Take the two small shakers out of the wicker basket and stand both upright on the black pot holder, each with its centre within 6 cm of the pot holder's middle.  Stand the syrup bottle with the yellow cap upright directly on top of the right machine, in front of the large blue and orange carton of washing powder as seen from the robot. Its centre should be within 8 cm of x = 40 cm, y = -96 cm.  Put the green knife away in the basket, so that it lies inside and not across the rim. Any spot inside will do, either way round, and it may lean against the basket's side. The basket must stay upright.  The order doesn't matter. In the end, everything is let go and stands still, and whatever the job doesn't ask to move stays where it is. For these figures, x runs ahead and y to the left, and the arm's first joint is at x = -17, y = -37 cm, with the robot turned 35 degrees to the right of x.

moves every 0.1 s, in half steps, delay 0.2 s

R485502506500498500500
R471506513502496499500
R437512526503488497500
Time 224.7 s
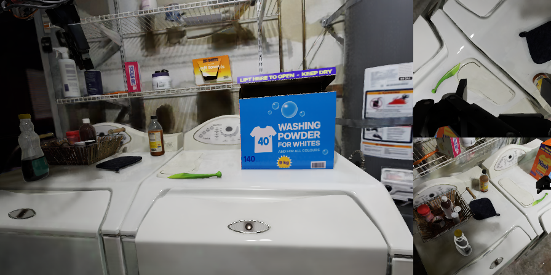C510 R417477410512596525443486581083e357412285

R410518538507484495500
R375524553510472492500
R353528559514462491500
R341528561517452487500
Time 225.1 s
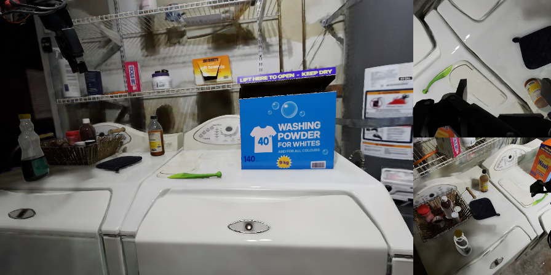C510 R406479415513595527435487575083e357412284

R340530562520444484500
R340530564520438484500
R343532565519434482500
R342534568520432484500
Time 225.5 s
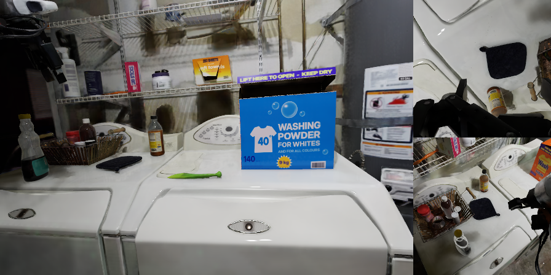C510 R381483424512591539417488555083e357412282

R341534572520430484500
R345534571518434485500
R349534571514440486500
R365532567510450488500
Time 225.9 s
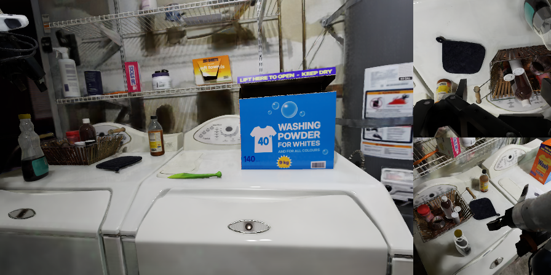C510 R357487433506586551403493523083e360411285

R378524567509460490500
R397516562508470493500
R417512557507478495500
R442506550504486499500
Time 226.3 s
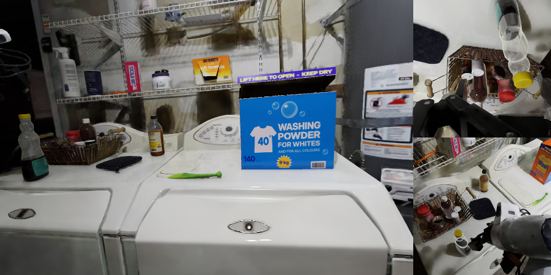C510 R337493439499583556400499500083e362409294

R458502541502492499500
R476498532
R486494526
R494494519
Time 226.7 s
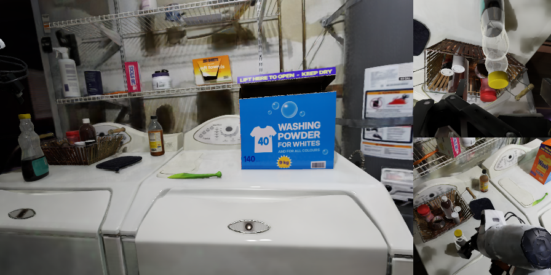C510 R330494443497583556400500494083e362408300

R497492516
R499494513
R499494513
R500496511
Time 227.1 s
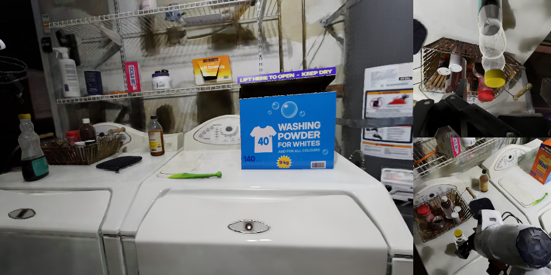C510 R329494444496582556400500494083e363408302

R499496509
R500498504
hold
hold
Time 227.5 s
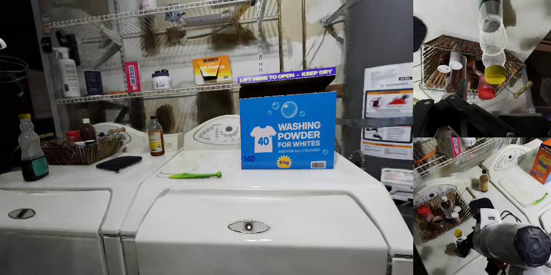C510 R329493446496582557400500494083e363408303

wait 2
R500514504500500500494
R500528511500500500494
R500550523500500500495
R502568533
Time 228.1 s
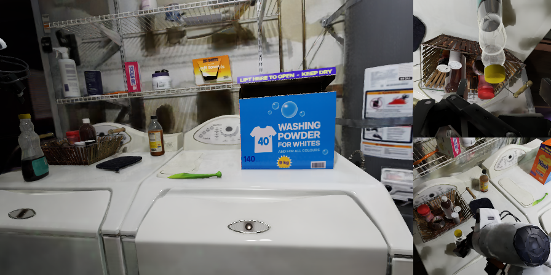C510 R329494446497582557400500494076e363408305

R501576542
R497572544
R492548537498498507500
R490536536499498509500
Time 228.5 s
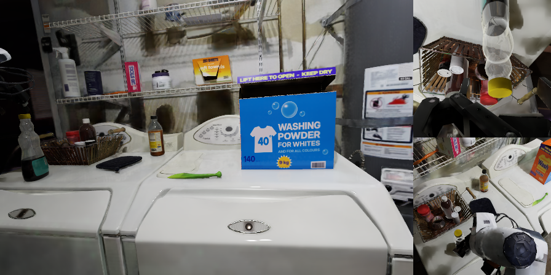C510 R330505451500582558400504495076e368408314

R489532534497498510500
R490536529496500506500
R494542524493502503500
R494540519494502500500
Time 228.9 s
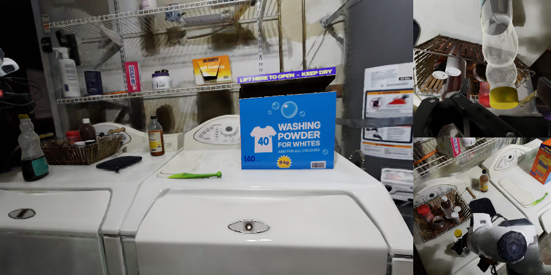C510 R329509456496580559400500493076e379410326

R492536514495502498500
R492526507494502496500
R494518502496502495500
R497512499496500495500
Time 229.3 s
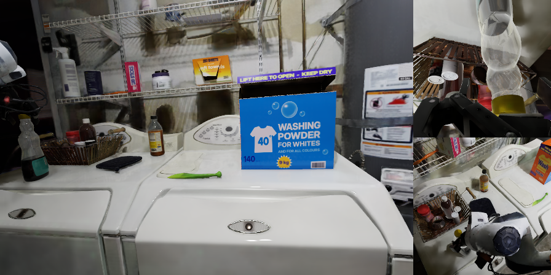C510 R329513459494581558400497494076e386412333

R501510497497500493500
R503512497497502493500
R503512497497502493500
R501510497498500494500
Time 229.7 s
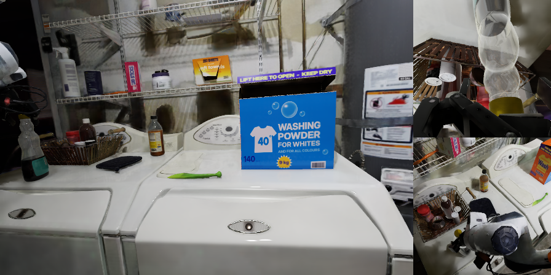C510 R328513459494581558400497494076e387413335

R501504497
hold
hold
hold
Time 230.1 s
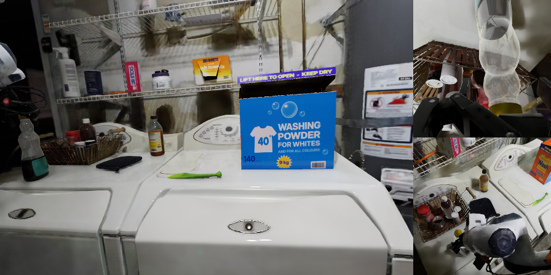C510 R328514459496582557400499494076e386413335

hold
hold
hold
R500500500500500500460
R500500500500500500460
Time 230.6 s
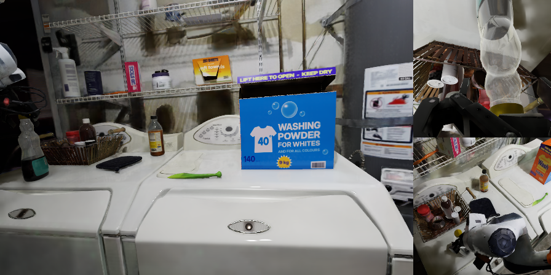C510 R328514459496582557400499494076e386413335

R500500500500500500460
R500500500500500500460
R500500500500500500460
R500500500500500500460
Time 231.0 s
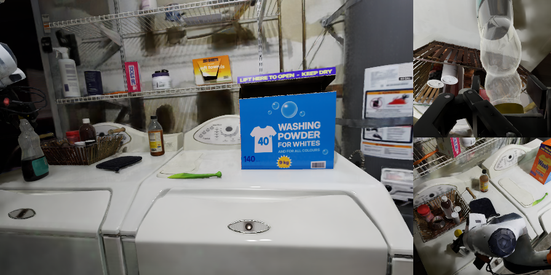C510 R328514459496582557400499494046e386413335

R499500498499500498463
R499500498500500500467
R499500498500500500467
R499500498500500500467
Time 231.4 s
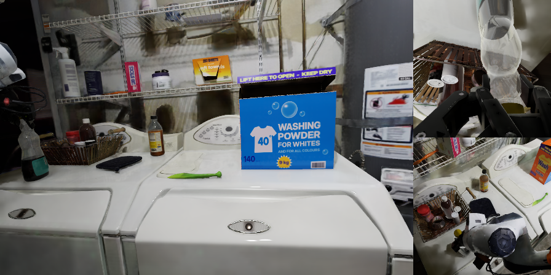C510 R328514459496582557400499494034e386413335

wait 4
R499484498
R499466498
R509442497
R518416496
R537422490503504497490
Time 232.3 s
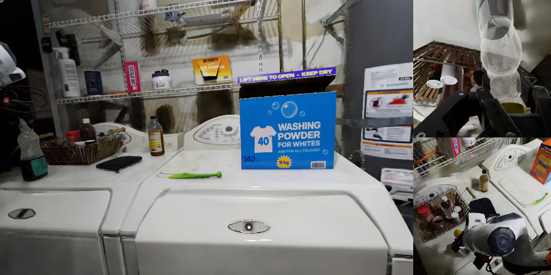C510 R328513458495583555400498493034e384412333

R559434491508506493490
R589448482512506491490
R633460472513510489490
R670460464515512490490
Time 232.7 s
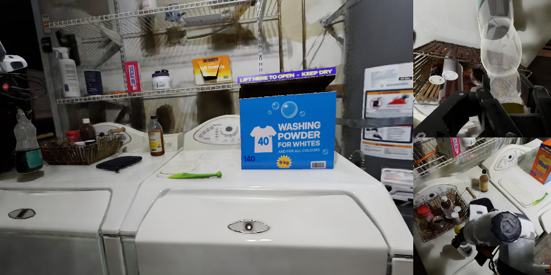C510 R331505456493585552400495494034e376409322

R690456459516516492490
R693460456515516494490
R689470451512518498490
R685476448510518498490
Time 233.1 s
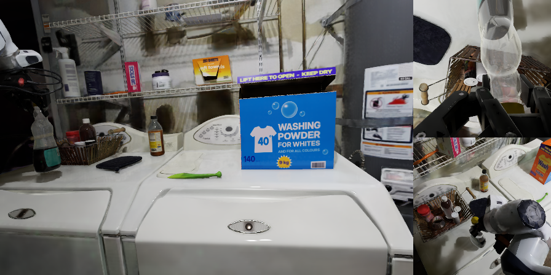C510 R356503449499585553400499500034e367408309

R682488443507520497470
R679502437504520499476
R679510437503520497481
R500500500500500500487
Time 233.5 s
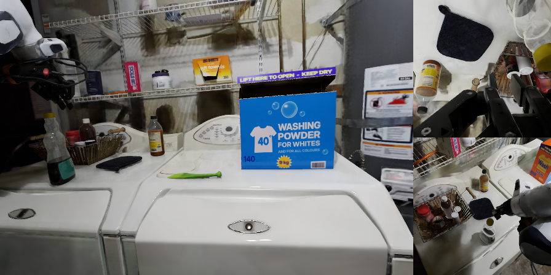C510 R384499443505583556400499510014e367407301

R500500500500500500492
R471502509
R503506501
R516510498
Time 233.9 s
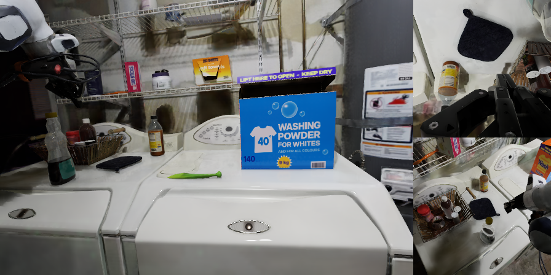C510 R388497441506582557401500510000e368407298

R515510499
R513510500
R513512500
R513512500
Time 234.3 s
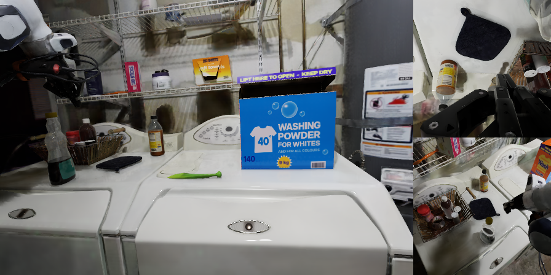C510 R389497441506582557401500511000e368407298

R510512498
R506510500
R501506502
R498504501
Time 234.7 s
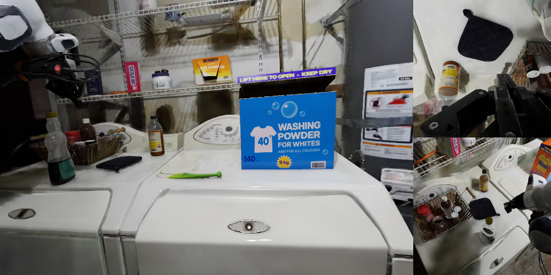C510 R391498440506582557401499512000e368407298

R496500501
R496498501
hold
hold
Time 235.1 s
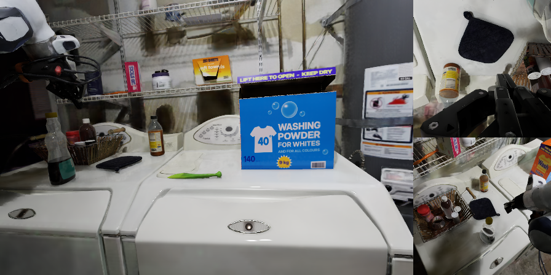C510 R391499440506583556401499512000e368407299

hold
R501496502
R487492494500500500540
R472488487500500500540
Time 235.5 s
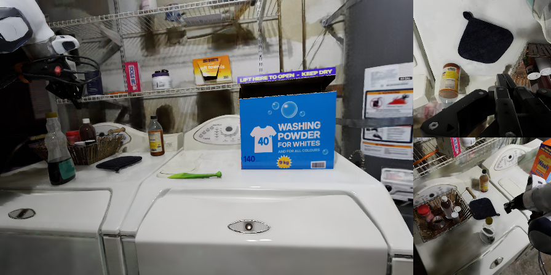C510 R391499440506583556401499512000e368407299

R449480476502500499540
R431476464502502499540
R417478454499502498540
R411482446499502498540
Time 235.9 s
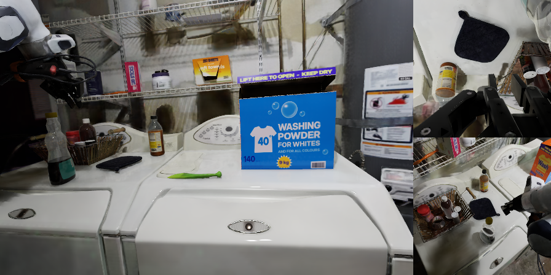C510 R385497440506582557401499512029e365408296

R410492448501502497539
R412502454501504497530
R426526472501504497522
R437546491499504498513
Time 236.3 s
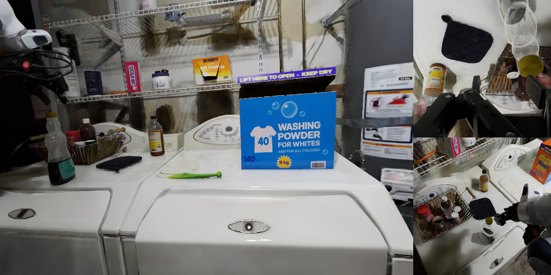C510 R371495436507582557401499513063e360410290

R467562514499502498505
R490570536
R507568547
R510566550
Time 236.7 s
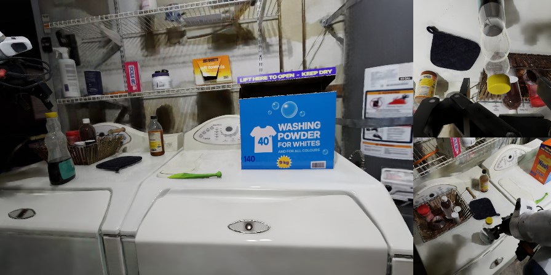C510 R362502435508583556401500514076e357411291

R507552547
R499540543
R497526537
R495520532
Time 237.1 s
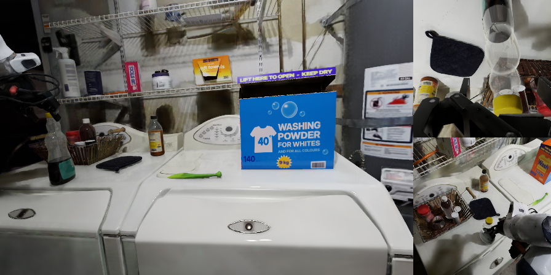C510 R364511439509583555401501515076e358409302

R494510524
R494504517
R494498513
R493496509
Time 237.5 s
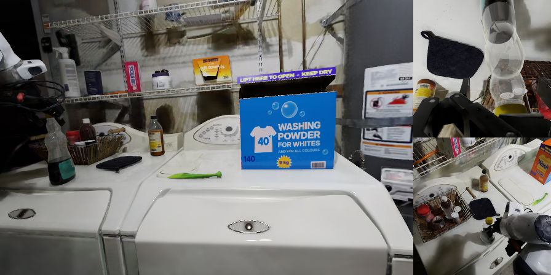C510 R364514442509583555401500515076e360409307

R495496508
R496496508
R498498505
hold
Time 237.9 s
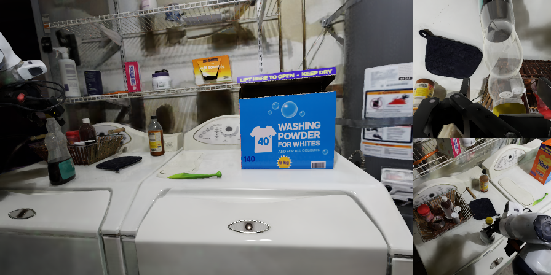C510 R364514443508583556401500515076e360409308

hold
hold
hold
hold
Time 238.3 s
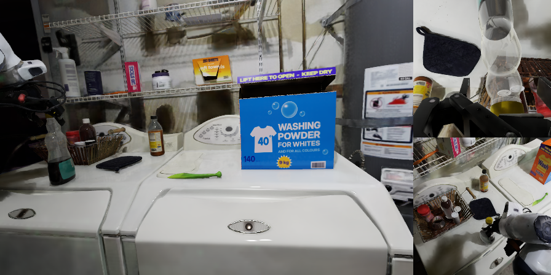C510 R363514443508582557401500514076e361409308

hold
R502500499500500500460
R502500499500500500460
R502500499500500500460
R502500499500500500460
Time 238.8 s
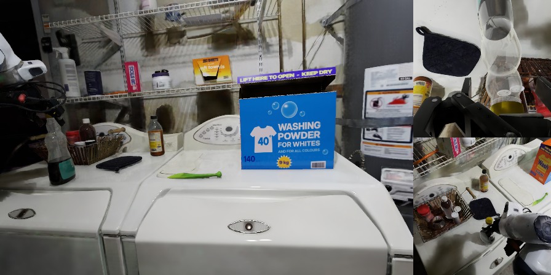C510 R363514444508582557401500514064e361409309

R499500498500500500460
R499500498500500500460
R499500498500500500463
R499502498500500500468
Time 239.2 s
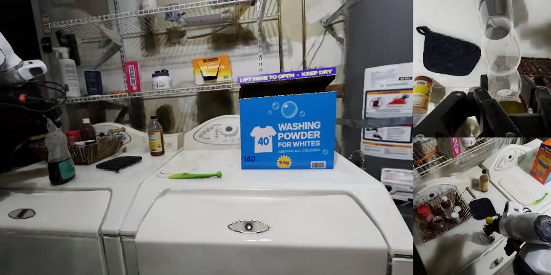C510 R364514444508582557401499514033e361409309

R499502498500500500468
R499502498500500500468
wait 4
R501484497
R501466497
R509440495
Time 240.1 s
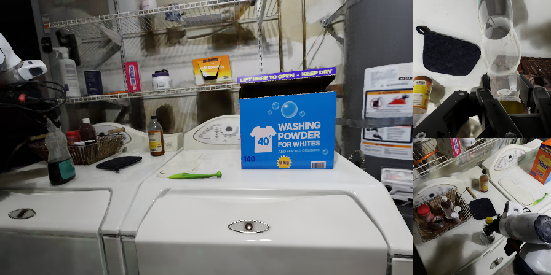C510 R364514444508582557401499514033e361409308

R514414497
R550406490501502497490
R581404483503504497490
R622422472503506497490
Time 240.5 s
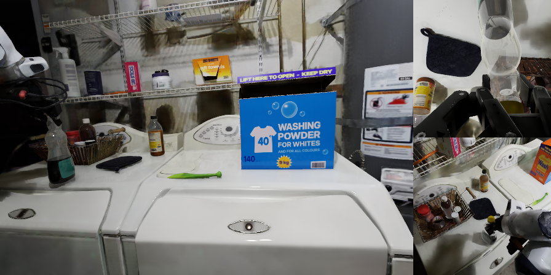C510 R367510442507583556401499515033e363408304

R649442459504508499490
R665460451504510499490
R668468446502510499490
R666468447502512499490
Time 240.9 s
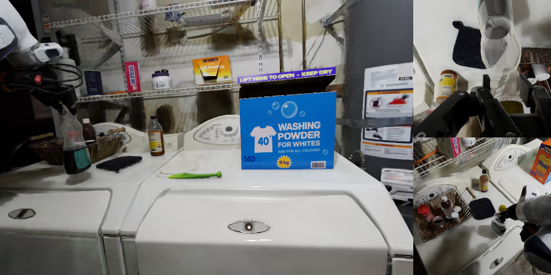C510 R389504437511583555402500521033e365408298

R663464450504512500490
R662462454504512500490
R664460458504514500490
R666462464504514500490
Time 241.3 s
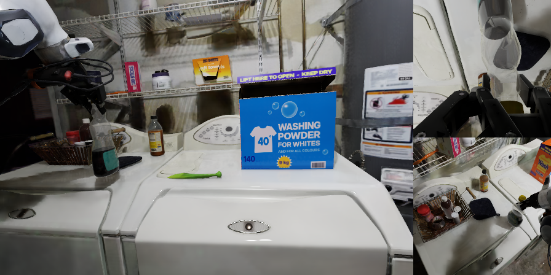C510 R417504428517583553404501529033e369407296

R670464471504516500490
R678466479504516500490
R683464487504516500490
R688464496504516500490
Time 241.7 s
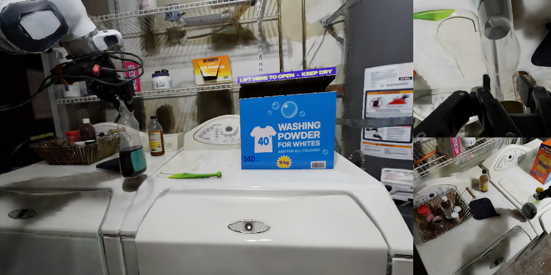C510 R442504419523583552408501538033e374407297

R692464501503516503490
R692466505503516503490
R693466509505516502490
R695466515504514500490
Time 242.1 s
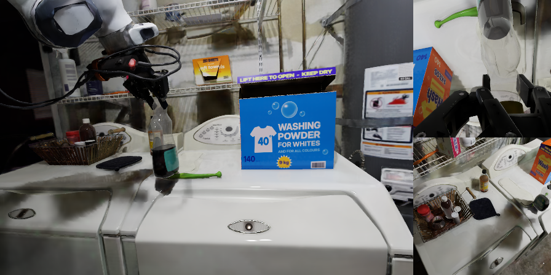C510 R469503414528583549412501548033e382406304

R698466516504514500490
R699466520504512500490
R703466523504512500490
R706466526506510500490
